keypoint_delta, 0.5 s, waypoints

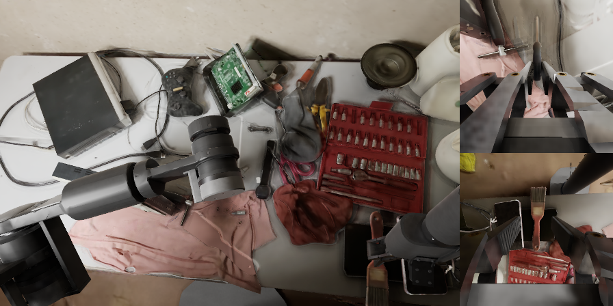R 249 601 0, 7 98 -20, -99 10 12, 50. L -105 692 181, -13 99 4, 50 3 87, 13. Camera 734, -8 93 35, 100 9 0

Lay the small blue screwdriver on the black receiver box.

R500500500504500500496501501 L394430543505500492514502517
